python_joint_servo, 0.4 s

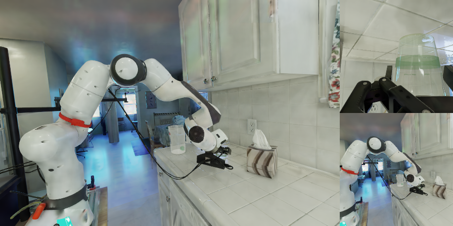R joints -16 32 11 -108 117 153 -142, 742 -21 79, 78 37 -51, -43 90 0, 75. Camera 141 -602 388, 44 90 -7, 89 -44 -7
arm.servo_j([-0.272, 0.553, 0.191, -1.893, 2.042, 2.665, -2.479])
arm.gripper.move(0.075)

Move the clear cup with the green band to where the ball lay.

arm.servo_j([-0.283, 0.547, 0.194, -1.900, 2.045, 2.658, -2.485])
arm.gripper.move(0.076)
